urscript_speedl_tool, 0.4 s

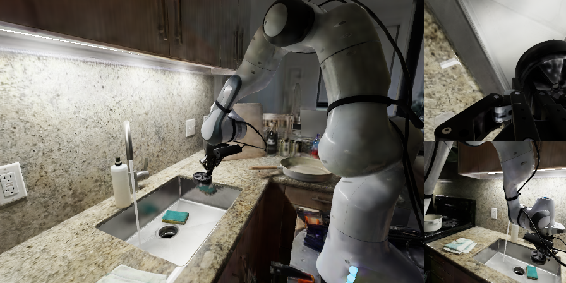R -16 384 914, -17 96 20, -76 0 -65, 9. Camera 474, 0 25 97, 100 1 0

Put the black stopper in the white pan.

speedl(in_tool([0.005, -0.143, -0.022, 0.05, -0.01, 0.24]), a=5)
rq_move(255)
